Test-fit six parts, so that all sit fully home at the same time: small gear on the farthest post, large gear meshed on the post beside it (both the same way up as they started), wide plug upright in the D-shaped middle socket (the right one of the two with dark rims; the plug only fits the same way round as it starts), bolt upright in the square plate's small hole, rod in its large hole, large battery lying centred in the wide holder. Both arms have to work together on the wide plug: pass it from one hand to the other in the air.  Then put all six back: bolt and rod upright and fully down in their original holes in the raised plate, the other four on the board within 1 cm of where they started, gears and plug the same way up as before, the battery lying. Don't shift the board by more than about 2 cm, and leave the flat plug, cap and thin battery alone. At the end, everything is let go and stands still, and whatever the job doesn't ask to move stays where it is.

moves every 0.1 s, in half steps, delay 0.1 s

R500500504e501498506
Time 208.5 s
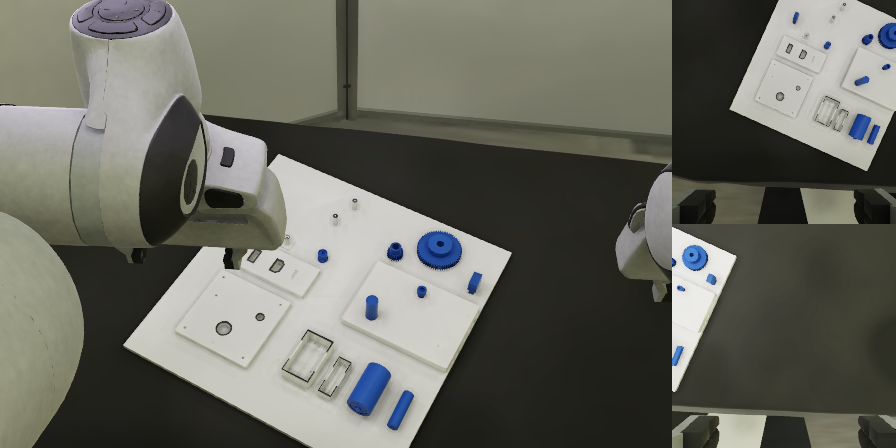C553 R588666353501600499600499491078e577581238 L464668366502600499600498491079e454580252

R500502516500504496500e500492520
R500504534497506490500e499482544
R498510557496510484500e498470577
R493520583493514477500e498460615
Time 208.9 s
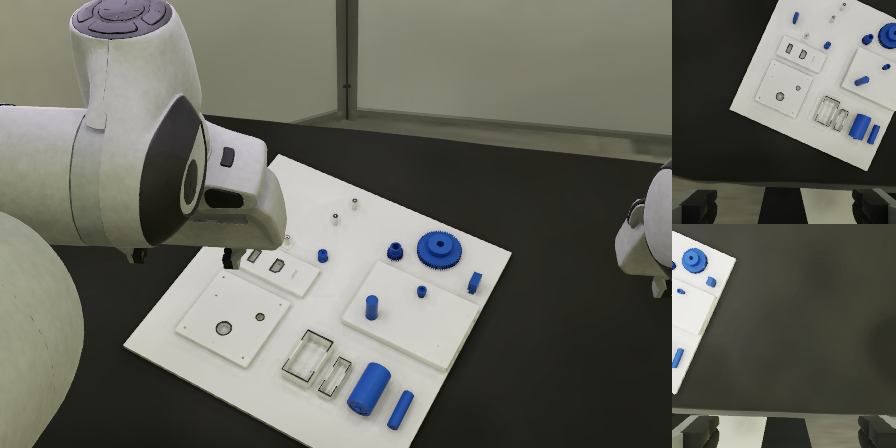C553 R588665354502600499599498490078e577580240 L464668366502600499600498491078e454580252

R486532610493516473500e500456651
R472548632493516471500e502458685
R458568649493516473500e503466711
R439588663495516476500e505482733
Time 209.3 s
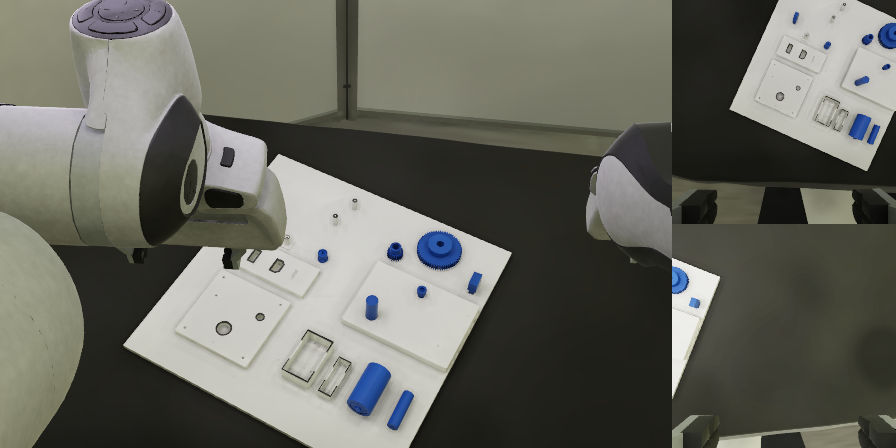C553 R585667367514599499597486483078e577576255 L464668366502600499600498491078e454580252

R420610670496516482500e509502747
R400628672499516488500e511524752
R379646666502516496500e515548752
R360658656504516502500e514572744
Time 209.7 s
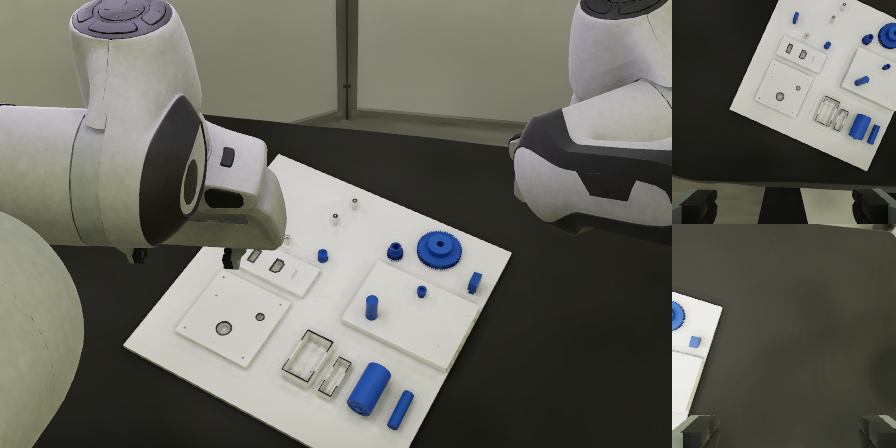C553 R574680387523597498594477476078e577575283 L464668366502600499600498491078e454580252

R346666641505518510500e517592732
R343666626506520517500e519608713
R345660609506524521500e521620693
R351650595505526526500e523628671
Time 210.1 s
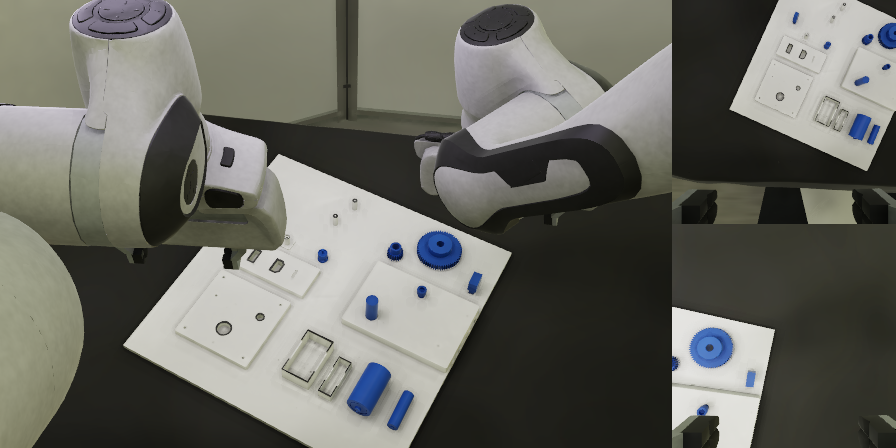C553 R554698403521598499593480470078e578583310 L464668366502600499600498491078e454580252

R362636579503526528500e522628648
R374620566503526528500e520622625
R395600556503524524500e517610601
R416580543502520520500e514594577
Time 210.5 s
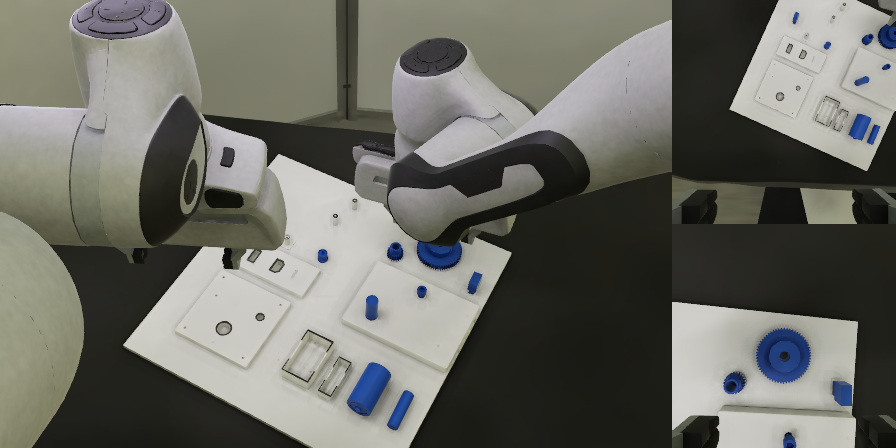C553 R531719413508600500590492458078e580599331 L464668366502600499600498491078e454580252

R441556535502516516500e514570555
R465534526501510512500e512548535
R482520518501506508500
R491512513
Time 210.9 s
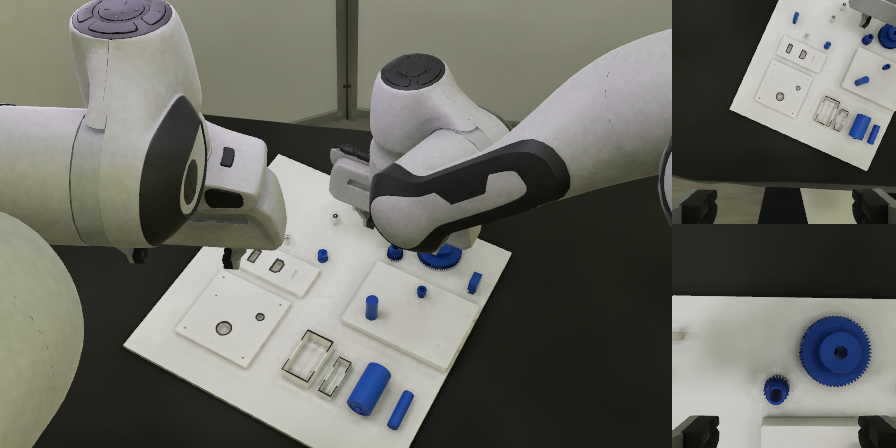C553 R523726416502600499587498452078e581608339 L464668366502600499600498491078e454580252

R493510509
R493510507
R492510505
R496510502
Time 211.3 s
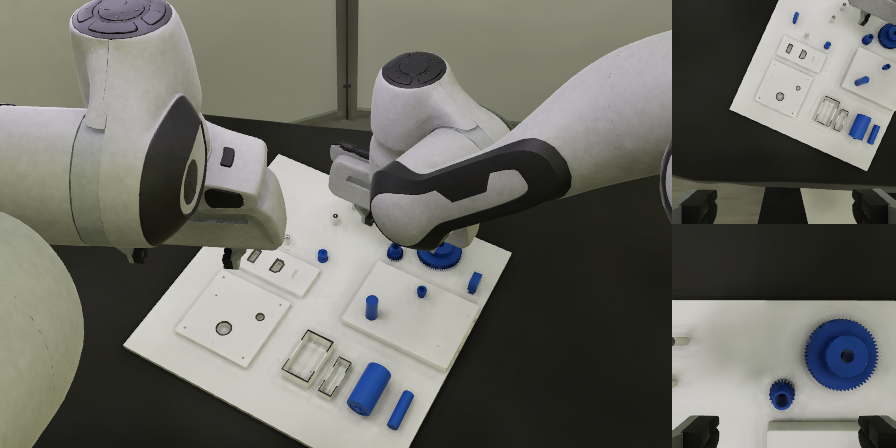C553 R523726417500600500587499451078e581609340 L464668366502600499600498491078e454580252

R498506502
hold
hold
hold
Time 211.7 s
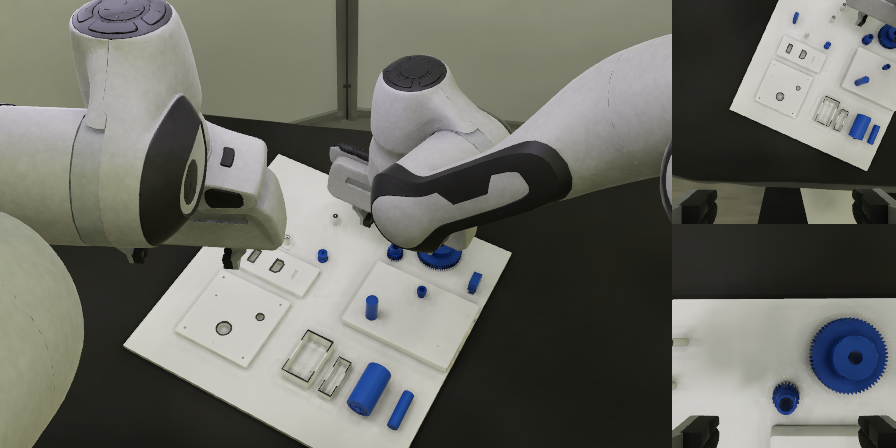C553 R522728418499600500587500450078e582610340 L464668366502600499600498491078e454580252

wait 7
R502512500500500498460
R500522500500500498460
R500530502500500498468
R500534502500500498490
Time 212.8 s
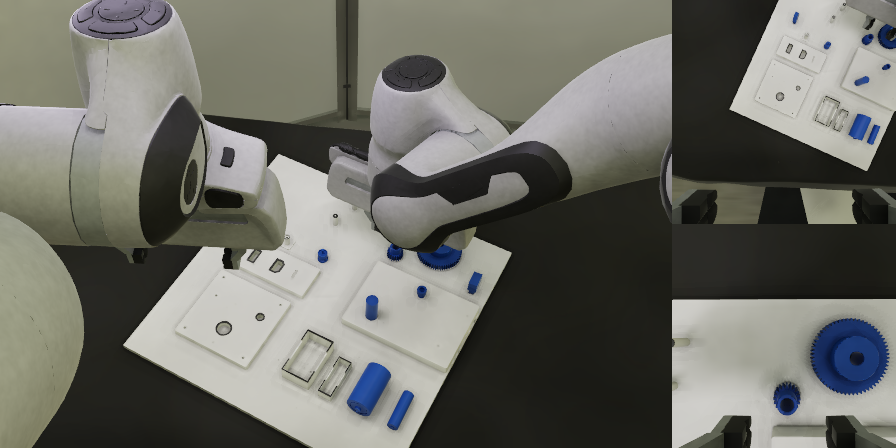C553 R522728418500600500587500451031e582611341 L464668366502600499600498491078e454580252

R498536504500502500510
R497534506
R495532509
R495530509
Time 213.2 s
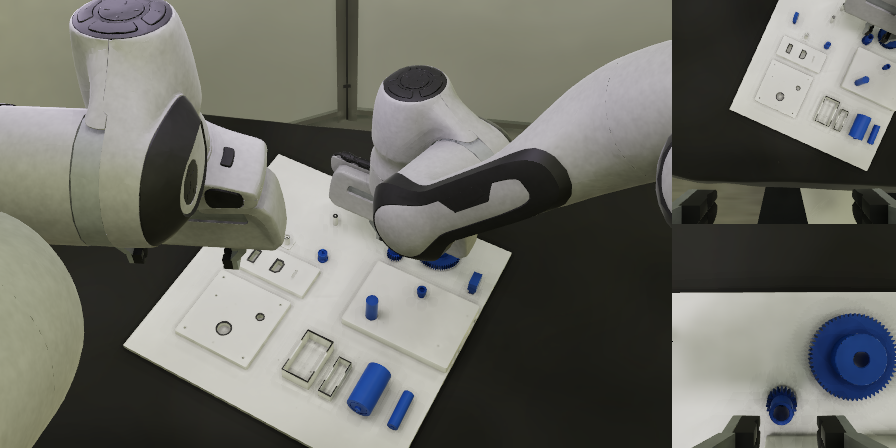C553 R523732417500600499587500450031e582613342 L464668366502600499600498491078e454580252

R495528509
R495522509
R495516509
R495512509
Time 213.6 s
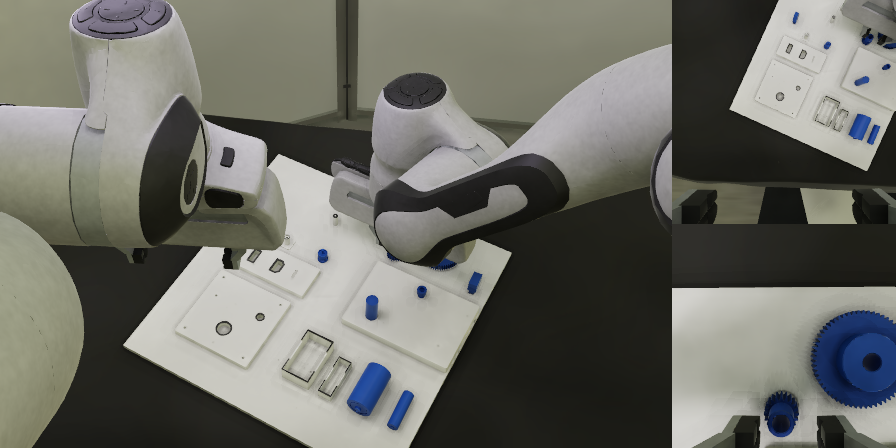C553 R523734417499600499587500450031e582614343 L464668366502600499600498491078e454580252

R495510509
R497510506
R496508504
R498504502
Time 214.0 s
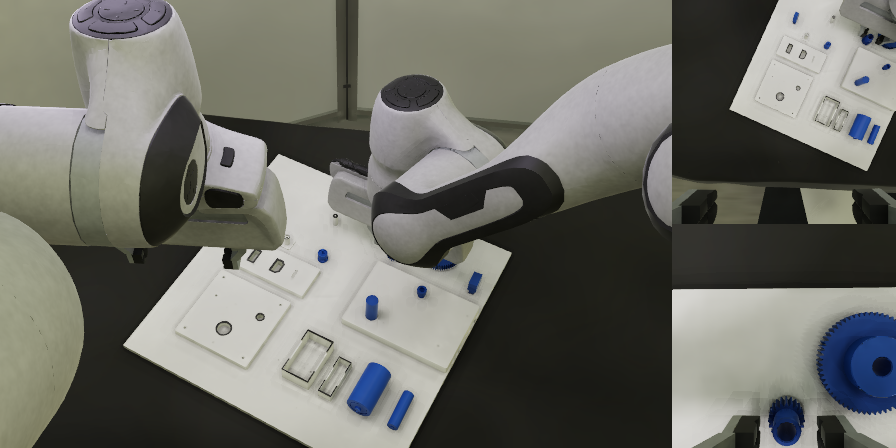C553 R522735418500600500587500450031e581615343 L464668366502600499600498491078e454580252

hold
hold
hold
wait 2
R502498498500500500468
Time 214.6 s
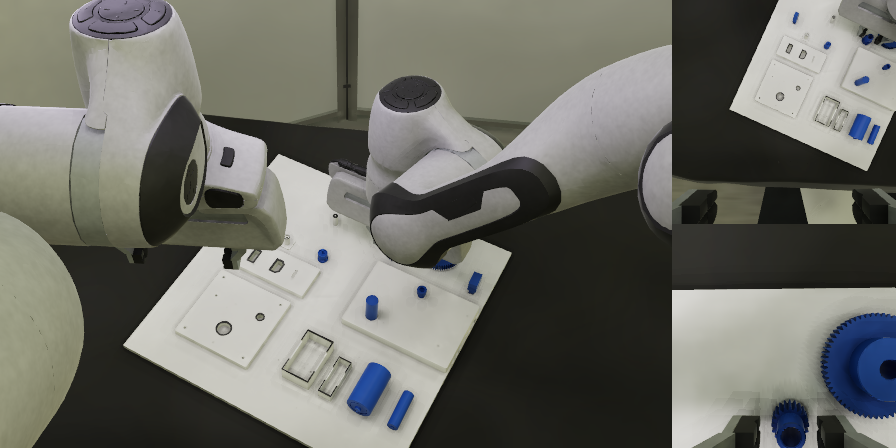C553 R522736419500600500587500450031e581616344 L464668366502600499600498491078e454580252

R502498498500500500468
R502498498500500500482
R502498498500500500485
R502498498500500500485
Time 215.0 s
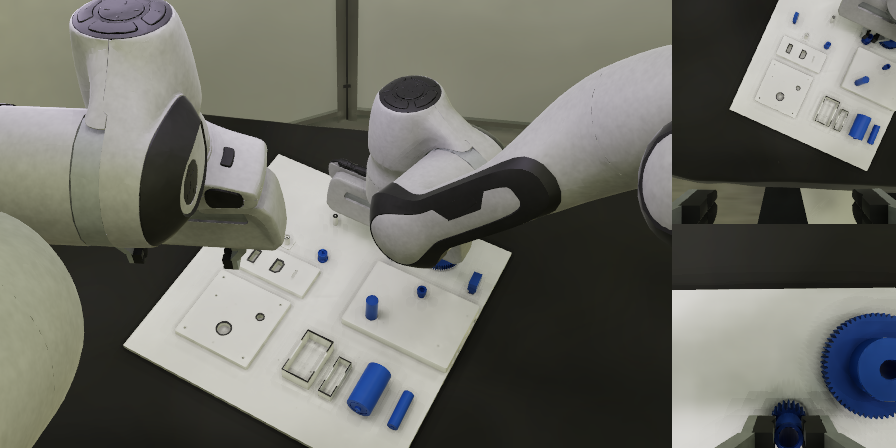C553 R522736419500600500587500450014e581615343 L464668366502600499600498491078e454580252

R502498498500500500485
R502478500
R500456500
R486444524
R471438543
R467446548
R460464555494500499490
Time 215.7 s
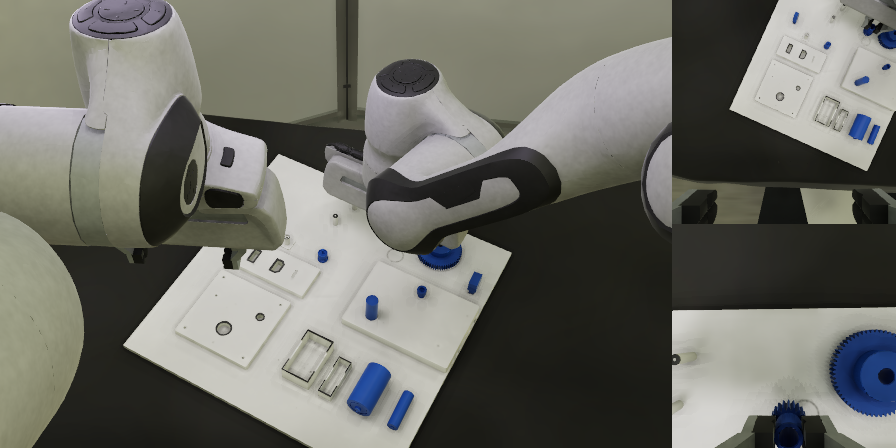C553 R520730423500600503586502450014e580614343 L464668366502600499600498491078e454580252

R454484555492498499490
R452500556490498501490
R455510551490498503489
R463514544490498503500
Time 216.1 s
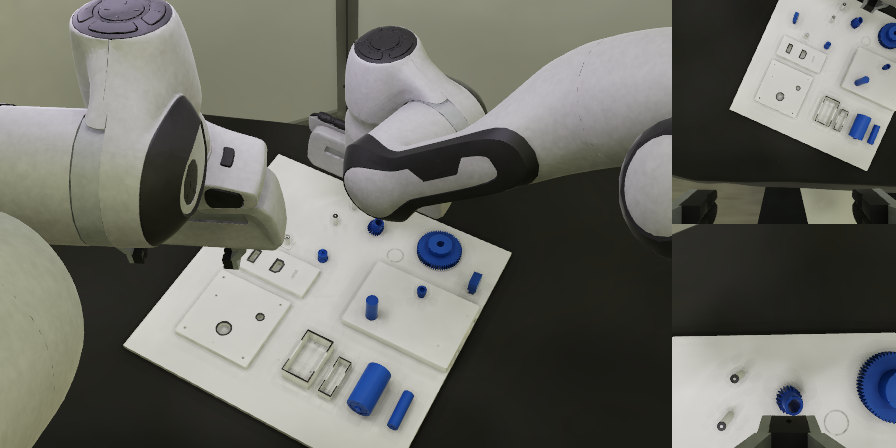C553 R515725431501600504586501449000e577617344 L464668366502600499600498491078e454580252

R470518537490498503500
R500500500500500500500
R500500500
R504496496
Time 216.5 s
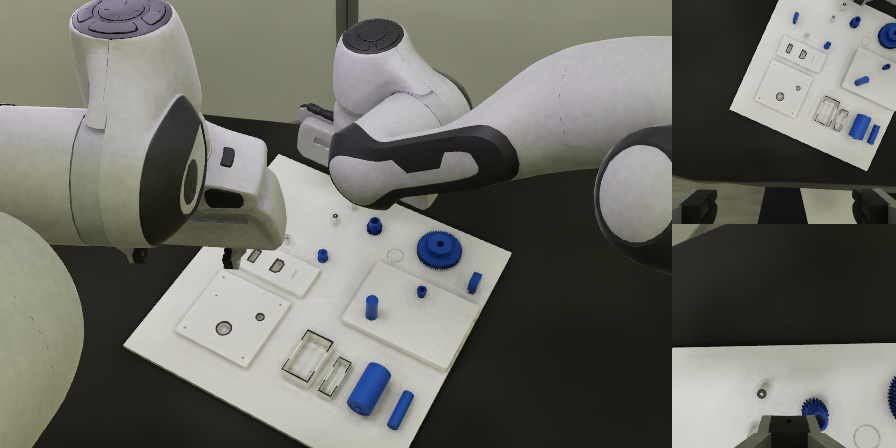C553 R512727435500600504586502449000e574622347 L464668366502600499600498491078e454580252

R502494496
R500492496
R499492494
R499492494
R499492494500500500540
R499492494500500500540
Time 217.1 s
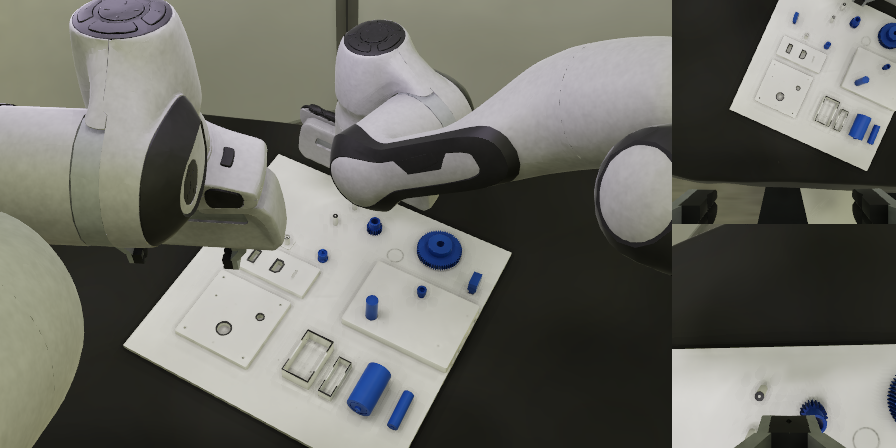C553 R513727435500600504586502449003e574622347 L464668366502600499600498491078e454580252

R499494494500500500540
R499496494498500500526
R499498494498500500510
R500500496498500500506
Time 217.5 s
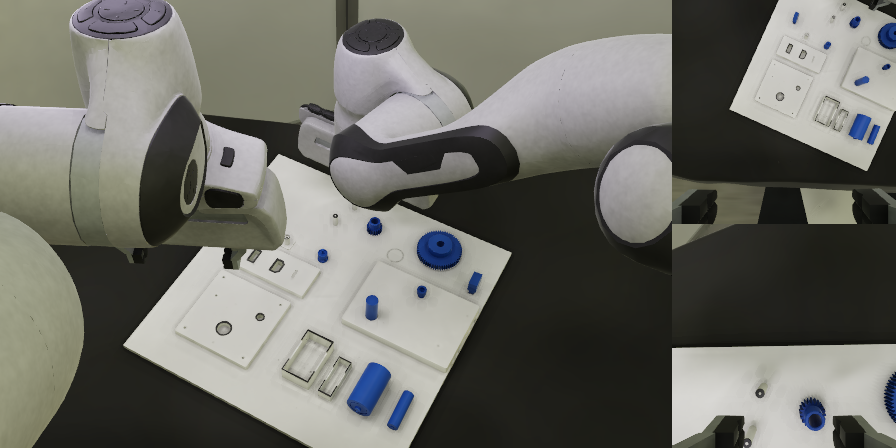C553 R513726435501600505586502449052e574621346 L464668366502600499600498491078e454580252

hold
hold
hold
hold
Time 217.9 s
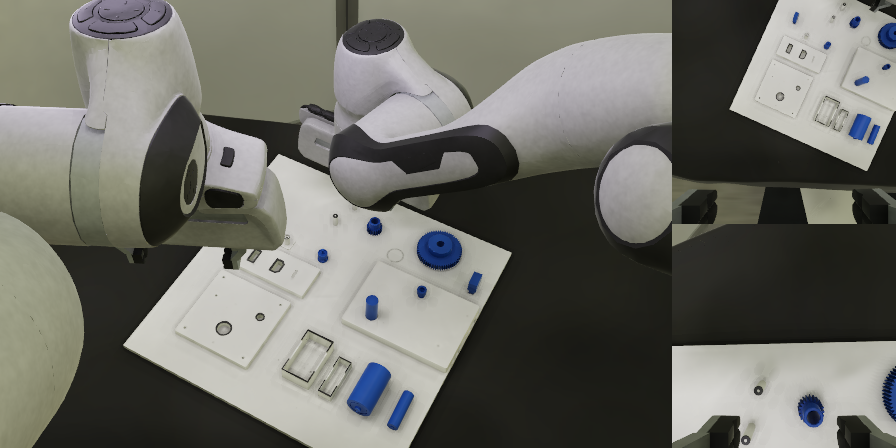C553 R513726434501600504586502449054e574621346 L464668366502600499600498491078e454580252

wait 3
R505502491496498500500e506498499
R517506472492496501500e516488496
R524508461490496501500e521482494
R523504467492496501500e521482494
R518498478
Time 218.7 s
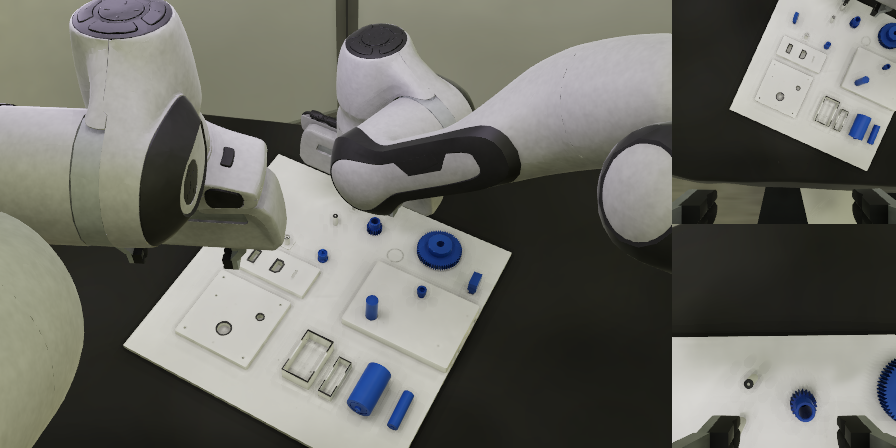C553 R514727432501600502586500450054e575620346 L464668366502600499600498491078e454580252

R509494487
R503494492
R501494494
R502496496
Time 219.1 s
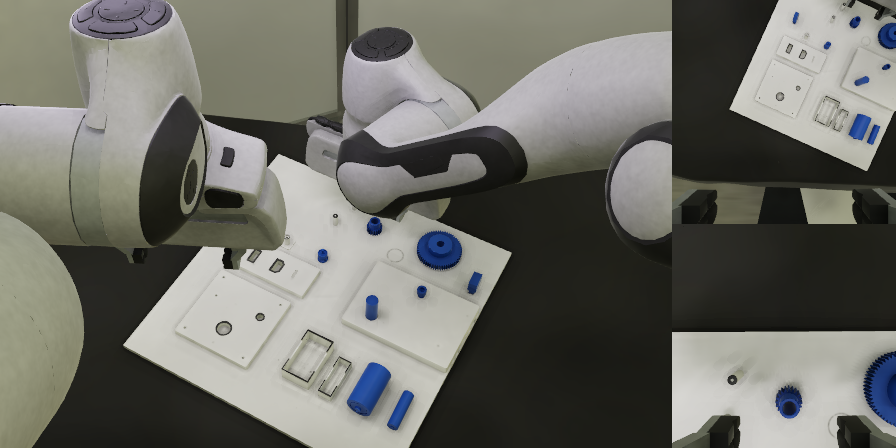C553 R515727430501600500587499450054e576619345 L464668366502600499600498491078e454580252

R502496496
hold
hold
hold
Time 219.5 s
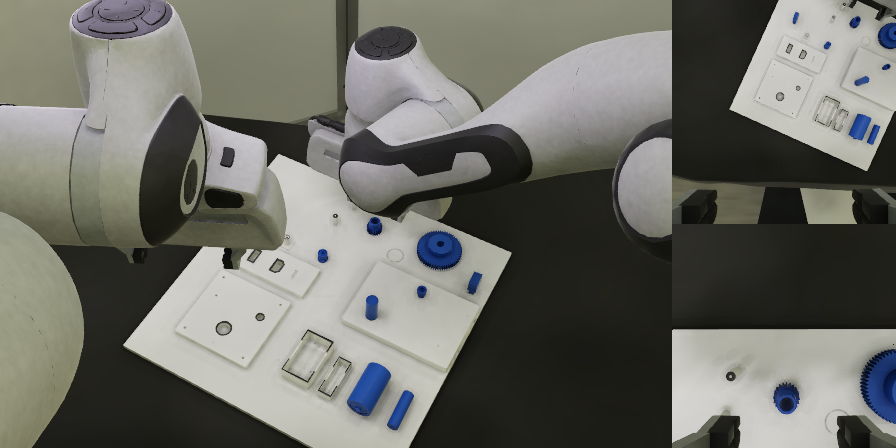C553 R516727429500600500587500451054e577618345 L464668366502600499600498491078e454580252

hold
hold
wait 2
R498516502500500500477
R498526502500500500477
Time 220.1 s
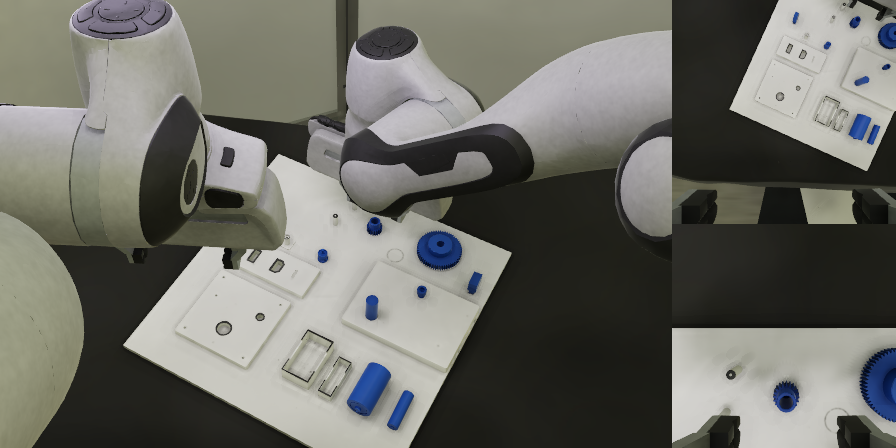C553 R516727429500600500587500451049e577618345 L464668366502600499600498491078e454580252

R498536502500502500488
R498540504500502500510
R501540508
R499538508
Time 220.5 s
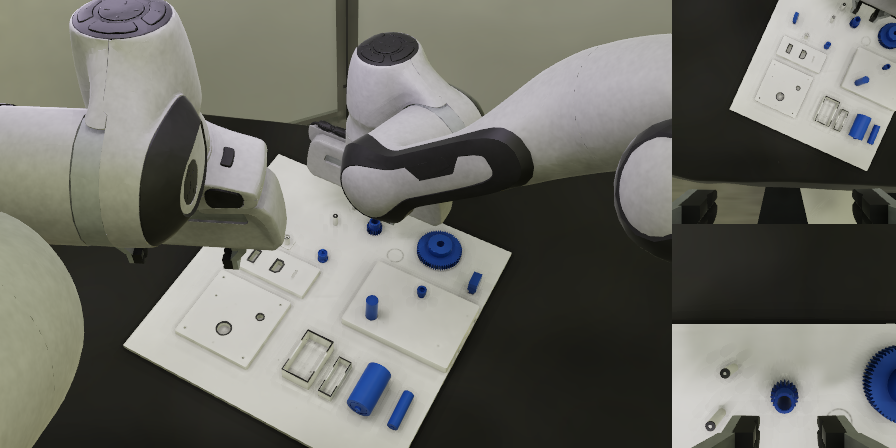C553 R516729428499600499587500451032e577619345 L464668366502600499600498491078e454580252

R497536510
R497536512
R495536513
R496532515
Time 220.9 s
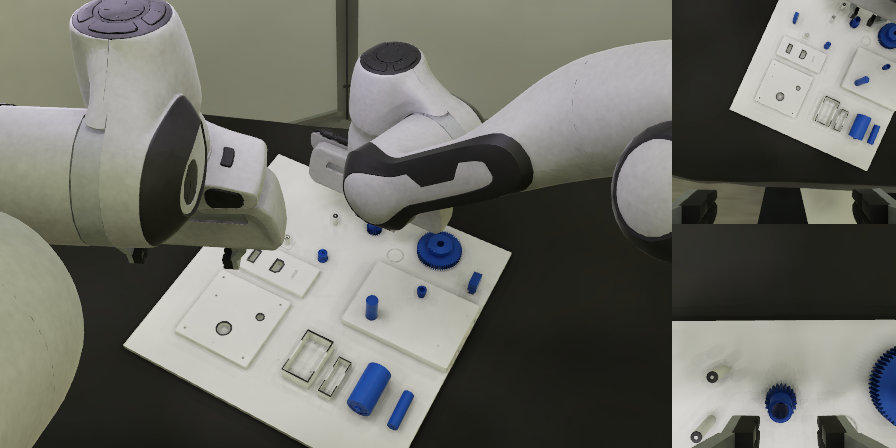C553 R516732428498600498587501450032e577621346 L464668366502600499600498491078e454580252

R496526515
R496520517504500496500
R496516517506500495500
R496516517506500495500
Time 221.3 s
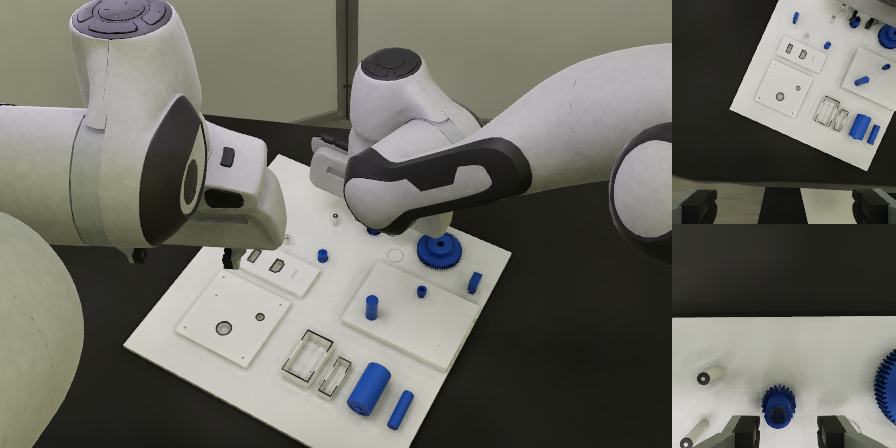C553 R516734427498600498587501450032e577622347 L464668366502600499600498491078e454580252

R496516517504500496500
R496514515
R495512513
R499506508
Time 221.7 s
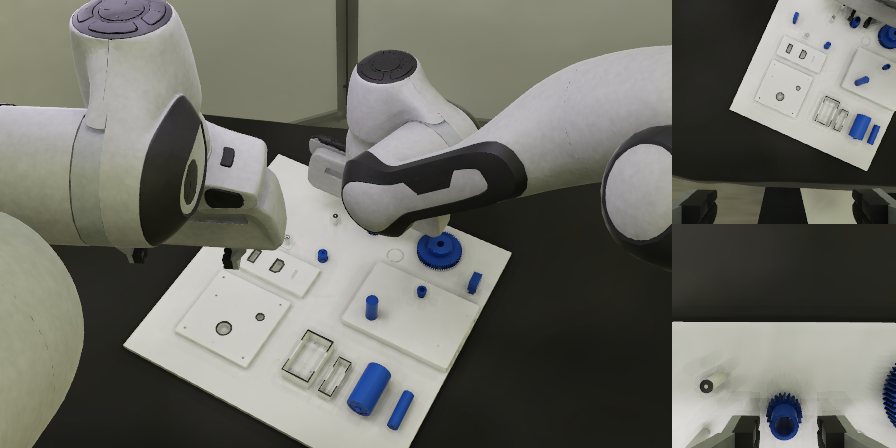C553 R515735429499600500587500451032e576623347 L464668366502600499600498491078e454580252

R500502504
hold
R504496498
R504496496
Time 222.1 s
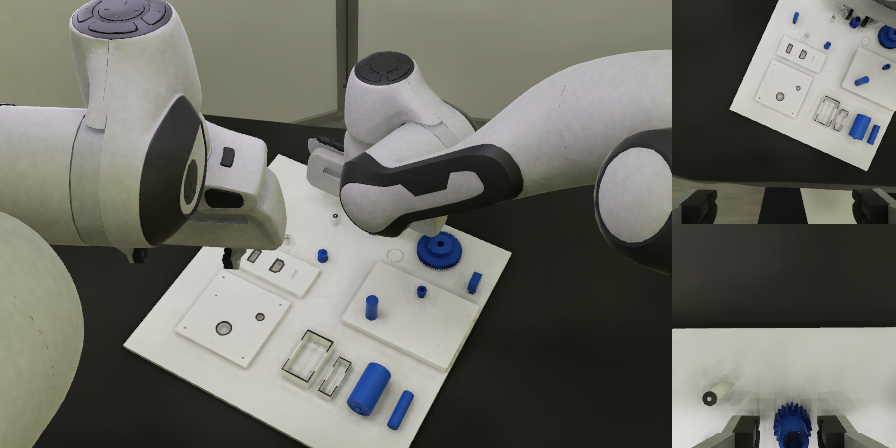C553 R515736430499600500587501450032e576625348 L464668366502600499600498491078e454580252

R504496496
R503496494
R502496496
R502496496
R502496496
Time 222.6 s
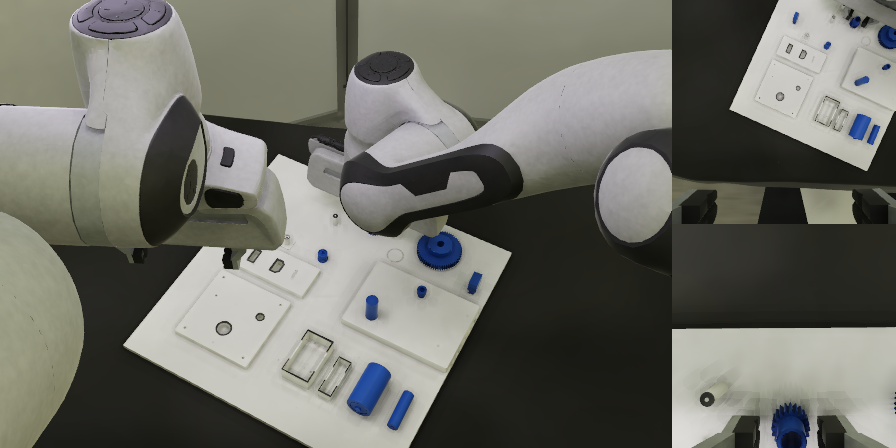C553 R515736430500600500587500450032e576625348 L464668366502600499600498491078e454580252

R500494498
R500494498
R500494498
R500494498
R500496498
hold
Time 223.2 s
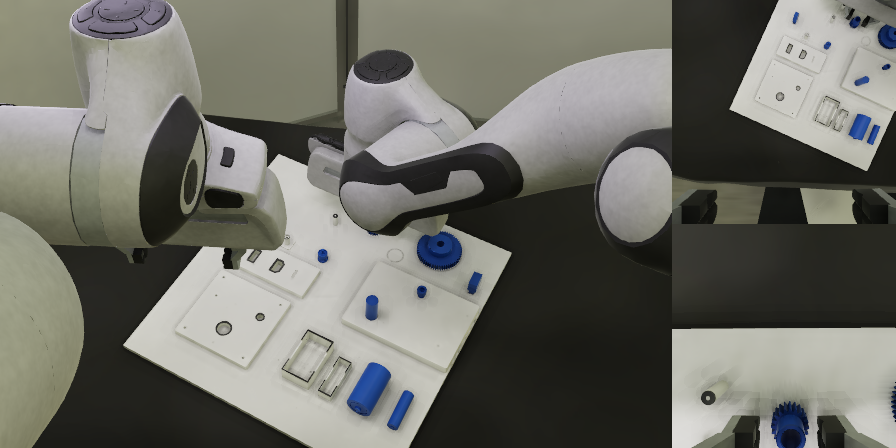C553 R515736430500600500587500450032e575624348 L464668366502600499600498491078e454580252

hold
hold
R502502496
hold
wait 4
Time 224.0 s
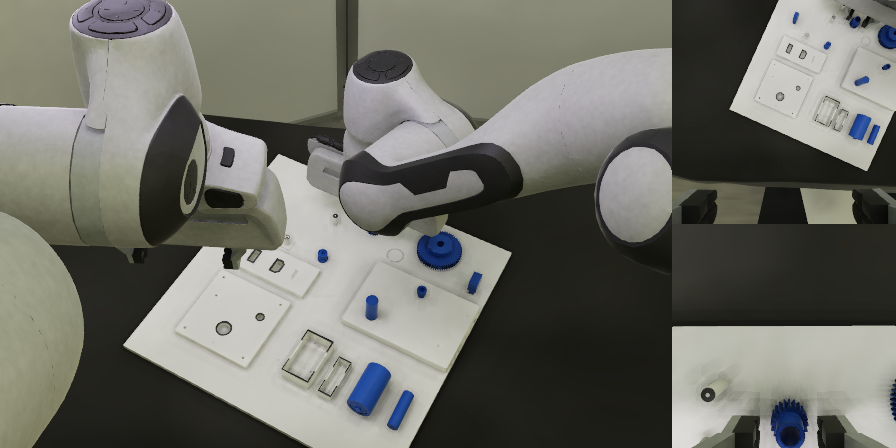C553 R515736429500600499587499450032e575624347 L464668366502600499600498491078e454580252

hold
hold
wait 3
R498500500502500500467
R498500500502500500467
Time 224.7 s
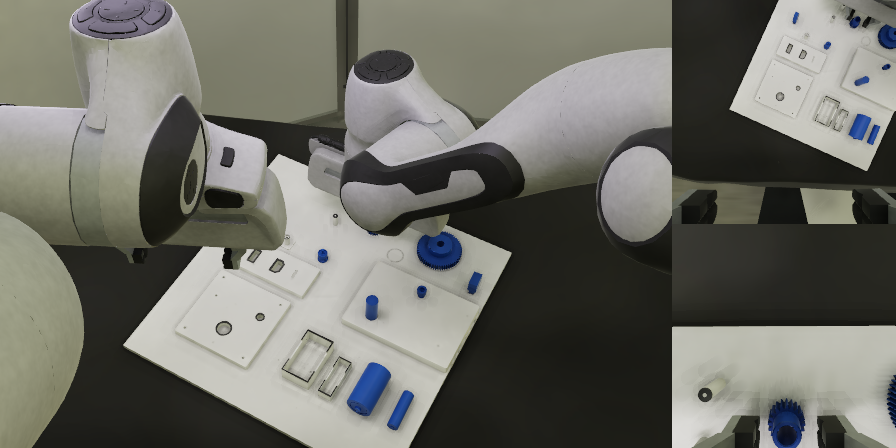C553 R516736429500600499587499450024e576624347 L464668366502600499600498491078e454580252

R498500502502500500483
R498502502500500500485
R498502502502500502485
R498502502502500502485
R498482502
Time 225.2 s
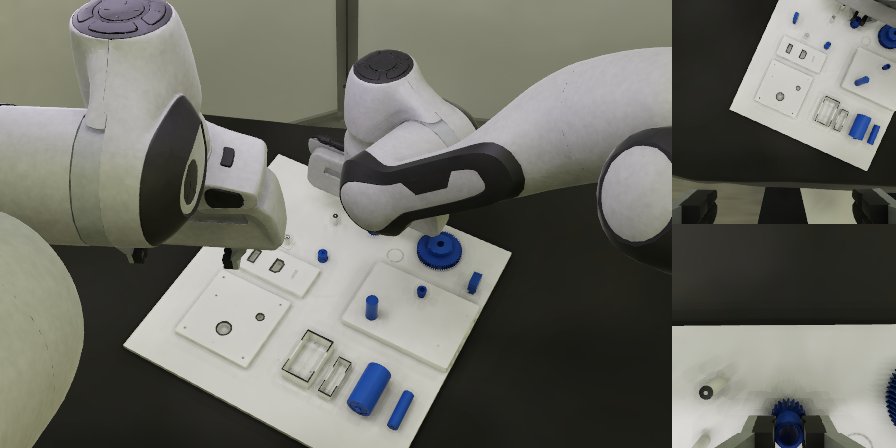C553 R515736429500600499587499450014e576623347 L464668366502600499600498491078e454580252

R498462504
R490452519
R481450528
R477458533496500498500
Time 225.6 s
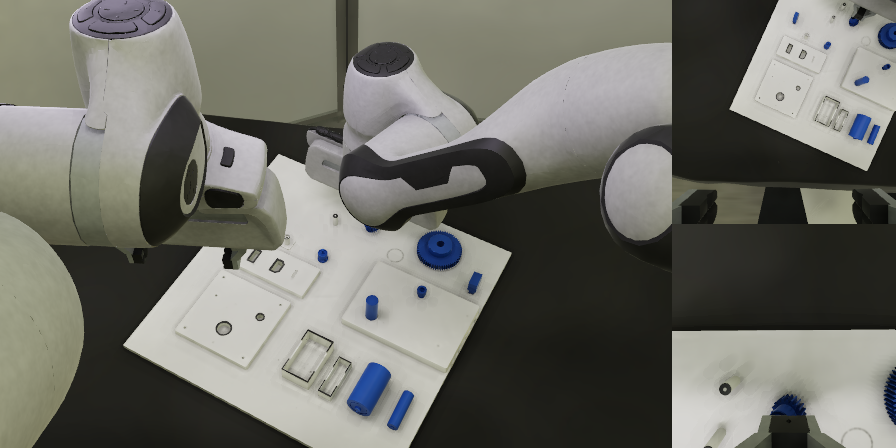C553 R514732431499600502587501450000e576622347 L464668366502600499600498491078e454580252

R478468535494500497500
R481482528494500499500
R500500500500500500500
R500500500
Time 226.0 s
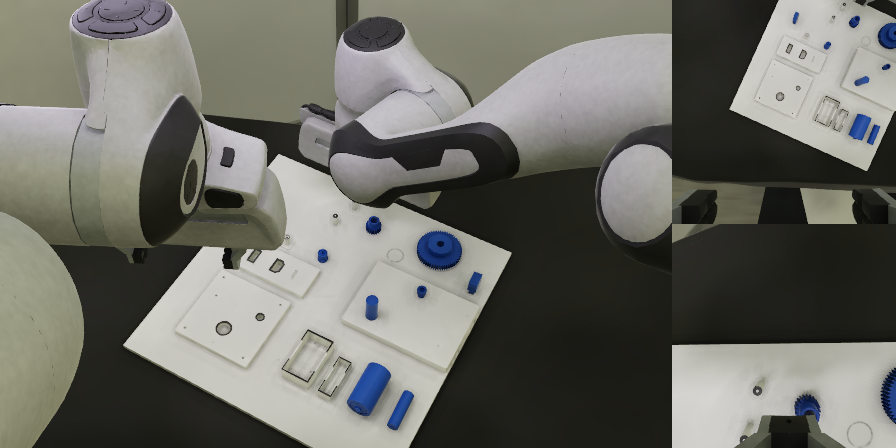C553 R513726434501600503586501450000e574621346 L464668366502600499600498491078e454580252

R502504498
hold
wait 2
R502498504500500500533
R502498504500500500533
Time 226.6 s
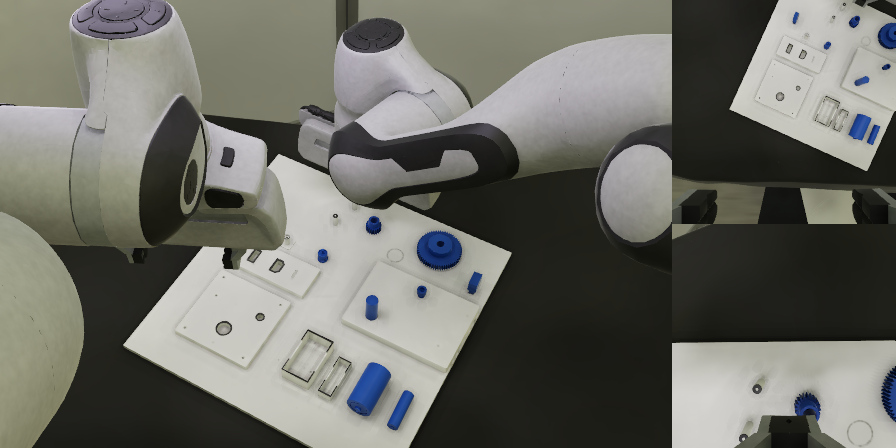C553 R513726434501600503586501450003e574621346 L464668366502600499600498491078e454580252

R502498502500500500527
R500498502500500500505
hold
hold
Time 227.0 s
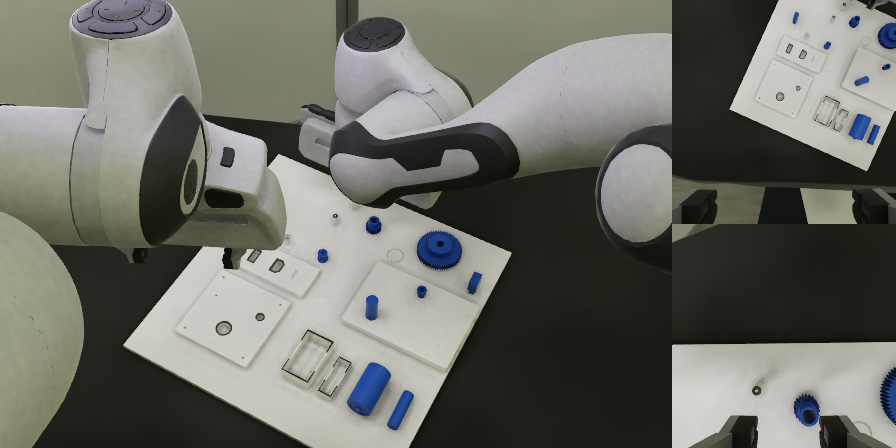C553 R513726434501600503586501450033e574621346 L464668366502600499600498491078e454580252

hold
hold
hold
hold
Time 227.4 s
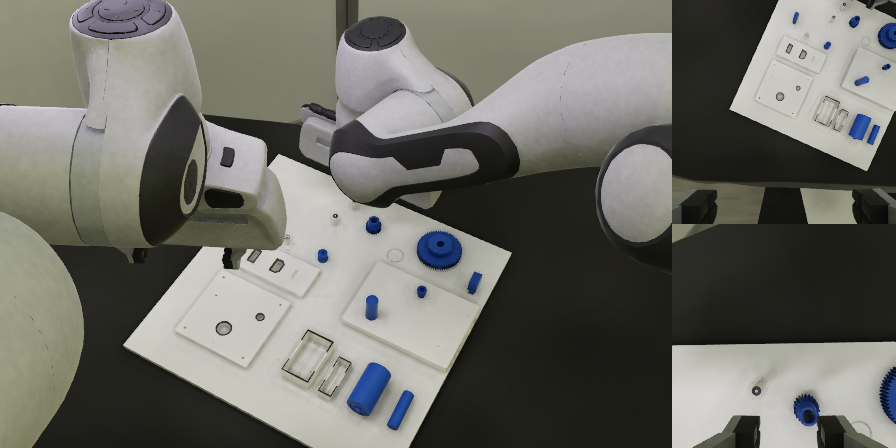C553 R513726434501600503586501449031e574621346 L464668366502600499600498491078e454580252

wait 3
R505502493e504496498
R516506476496498500500e513488495
R518508466494498501500e519482494
R519506468494498501500e519482494
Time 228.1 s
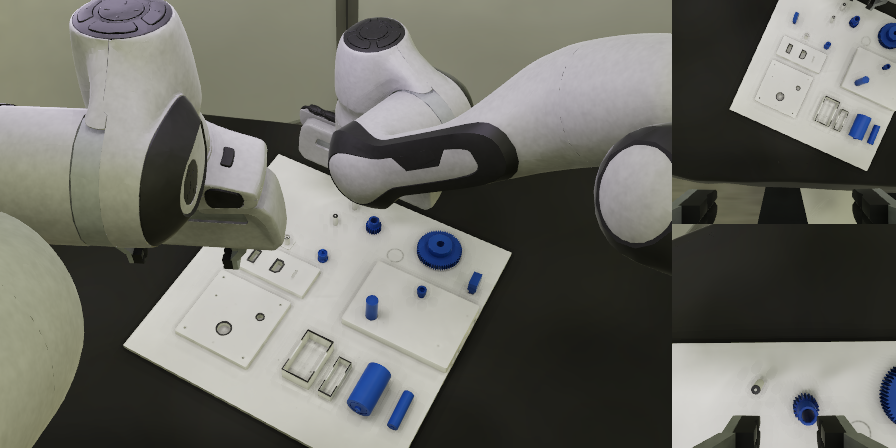C553 R513726433501600502587500450031e574621346 L464668366502600499600498491078e454580252

R514502476
R510498483
R507496487
R505498487
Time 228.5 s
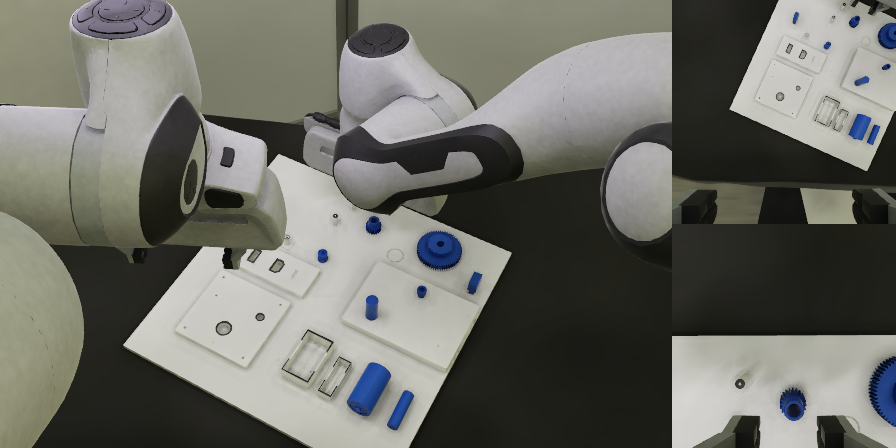C553 R515727431501600501587499450031e575620346 L464668366502600499600498491078e454580252

R505498489
R503498490
R501498494
R500498496
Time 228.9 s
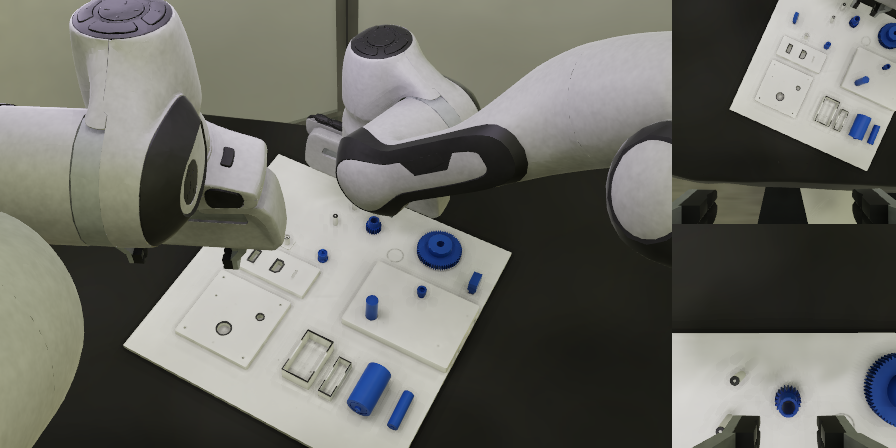C553 R515727430501600500587499450031e576619345 L464668366502600499600498491078e454580252

hold
hold
hold
hold
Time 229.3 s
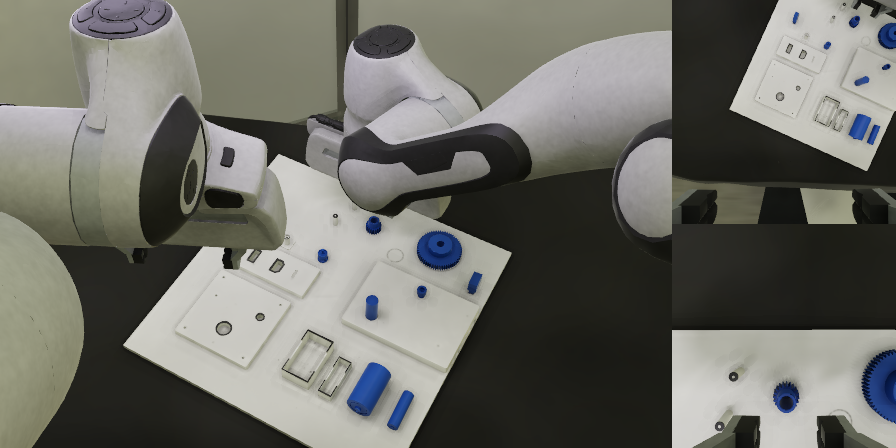C553 R515727430500600500587500450031e577619345 L464668366502600499600498491078e454580252

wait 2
R500516502
R500528502
R500532502
R500538504
R501540506
R499540508
